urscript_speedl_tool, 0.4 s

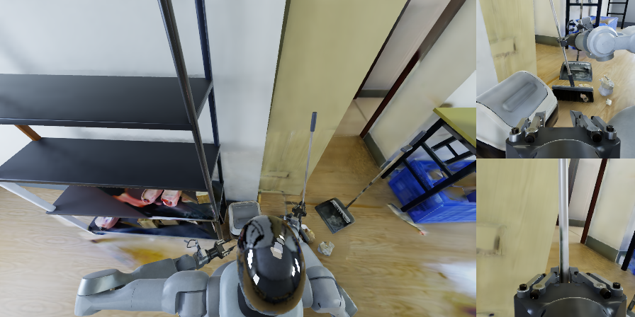R 443 1137 580, 52 16 84, 85 -22 -48, 13. L -35 1127 310, 77 41 49, 53 0 -85, 38. Camera 1491, -1 76 65, 100 1 0

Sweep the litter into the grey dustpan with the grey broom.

speedl(in_tool([-0.001, 0.025, 0.028, 0.00, 0.02, -0.01]), a=5) # right
rq_move(255) # right
speedl(in_tool([0.000, 0.000, 0.000, 0.00, 0.00, 0.00]), a=5) # left
rq_move(153) # left
